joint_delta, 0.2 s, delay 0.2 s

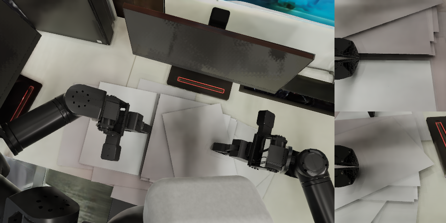R joints -7 -37 25 -100 -114 60 -42, 290 -75 26, 3 58 -82, -4 -81 -58, 0. L joints -27 59 -55 -104 -55 -45 -43, 297 159 22, 0 -38 -93, -1 93 -38, 0. Camera 146 54 1129, 21 5 -98, 22 -98 0

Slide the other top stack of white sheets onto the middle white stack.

R500500501500499499493500 L499502500503499497503500
